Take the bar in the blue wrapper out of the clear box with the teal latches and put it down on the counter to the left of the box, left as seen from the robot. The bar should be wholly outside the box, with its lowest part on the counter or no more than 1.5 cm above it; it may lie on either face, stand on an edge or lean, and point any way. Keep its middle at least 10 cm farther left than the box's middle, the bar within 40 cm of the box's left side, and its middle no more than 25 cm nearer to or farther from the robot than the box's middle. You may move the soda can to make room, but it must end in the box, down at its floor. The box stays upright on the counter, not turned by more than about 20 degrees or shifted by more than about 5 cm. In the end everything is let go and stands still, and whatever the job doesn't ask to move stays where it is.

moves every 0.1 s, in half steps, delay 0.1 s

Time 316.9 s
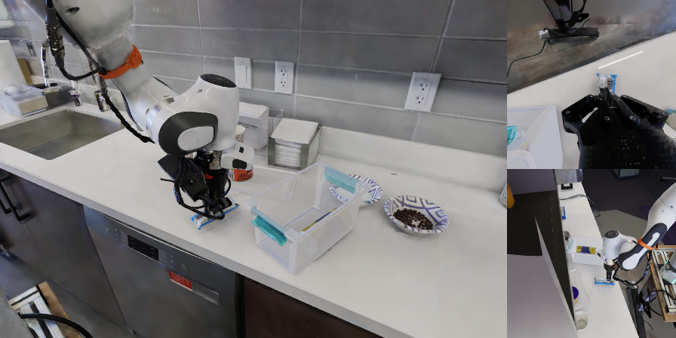C530 R474620395486599508434485574008e433474322

R495506507
R496504508
R496504508
R498506507
R498506507
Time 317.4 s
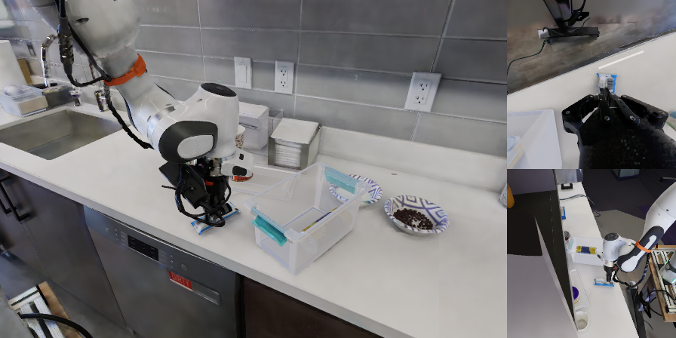C530 R474624395486599508434485574008e434476325

R498500507
R497498505
R495496504
R495496504
R495496504
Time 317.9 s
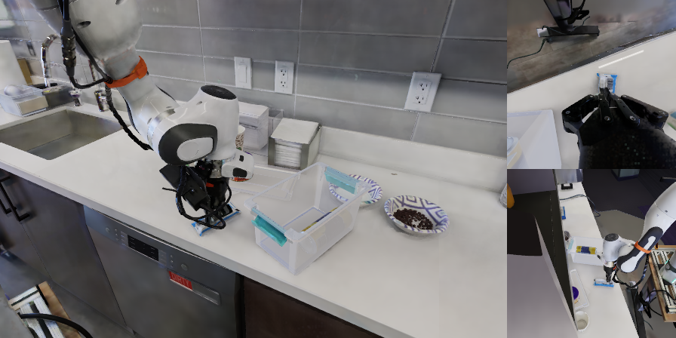C530 R474625396486599509434484573008e435476326

R497496503
R498496501
hold
R502496499
R502496499
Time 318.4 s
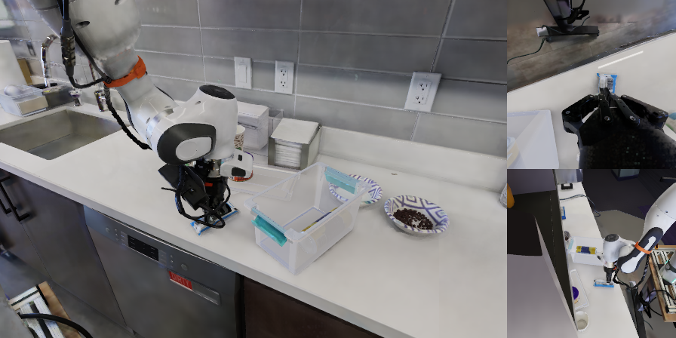C530 R474625396486599509433484573008e435476326

R502496499
hold
hold
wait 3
R500494500500500500521
R500490500500500500521
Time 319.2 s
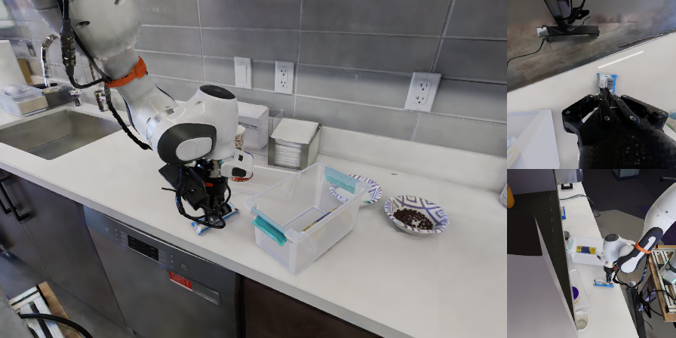C530 R474625396486599509433484573008e434476325

R500472500500500500521
R500454500500500500512
R497414497
R496380495
R496352493
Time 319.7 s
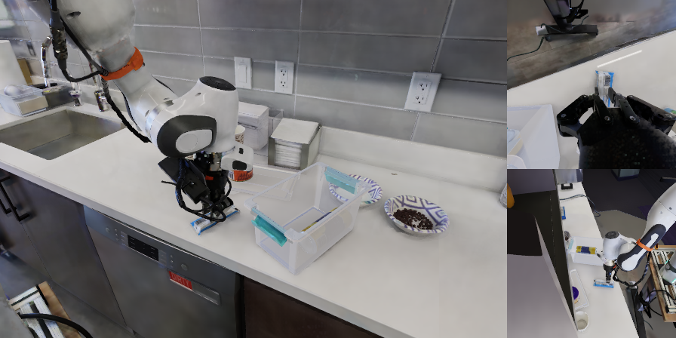C530 R474619397486598511433483572029e432474321

R498338488
R497382484
R500430482495504497500
R503476479493504498500
R505502481490504498500
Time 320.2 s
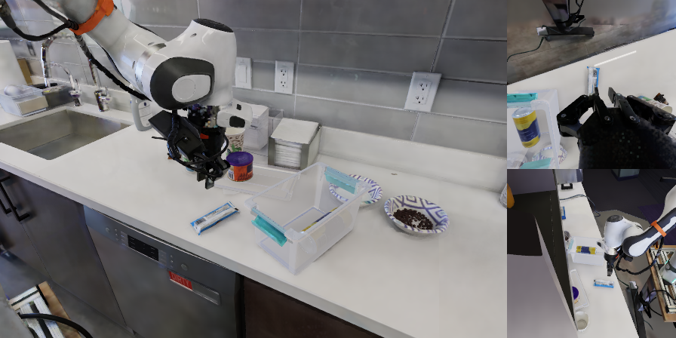C530 R473596399485598513432480571029e423470307

R506512479490504498500
R506510482490504498500
R506508485493504498500
R505506491
R505504496
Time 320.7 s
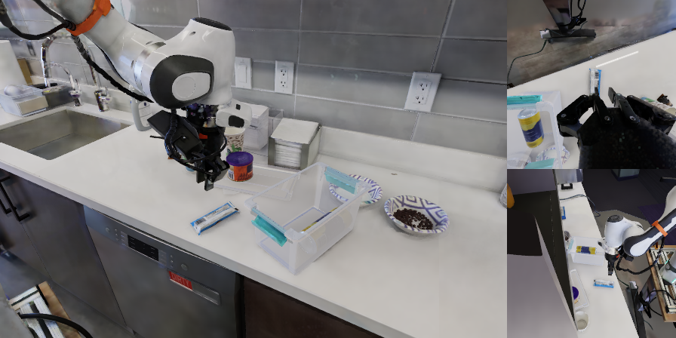C530 R473596396486598511433483572029e423470306

hold
hold
hold
hold
hold
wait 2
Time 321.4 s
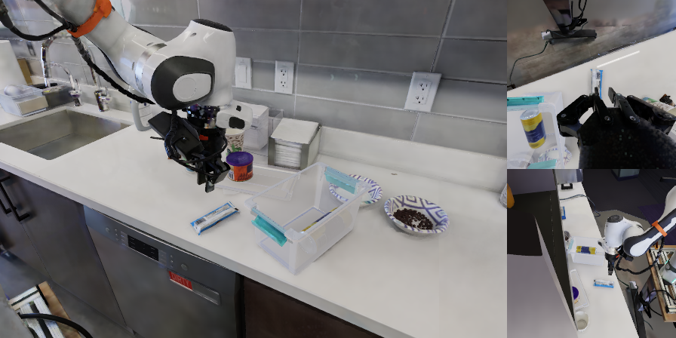C530 R474597396486599510434484573029e423470307

hold
hold
hold
hold
hold
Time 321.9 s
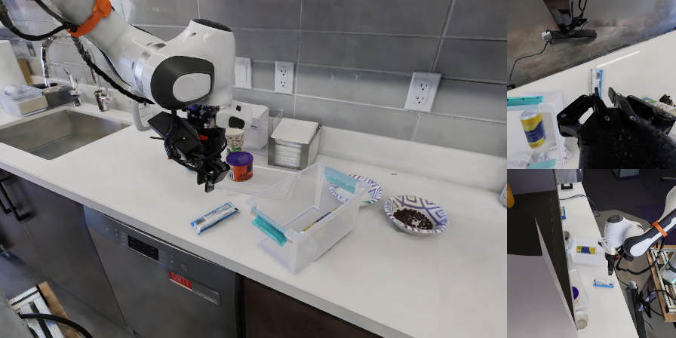C530 R474597396486599510434484573029e423470307

hold
hold
hold
hold
hold
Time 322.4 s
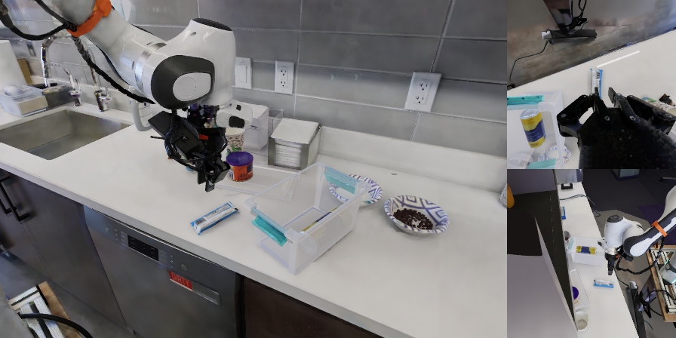C530 R474596396486599510434484573029e423470307

hold
hold
hold
hold
hold
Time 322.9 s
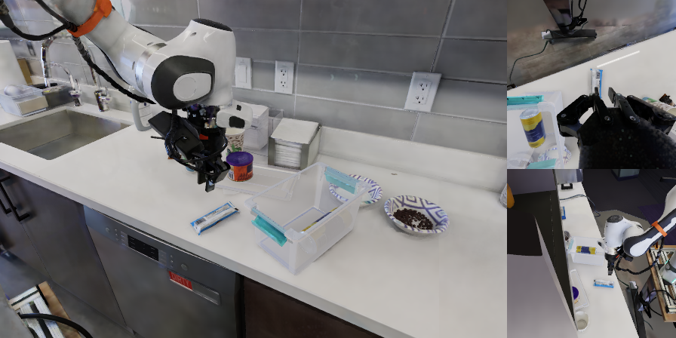C530 R474596396486599510434484573029e423470307

done
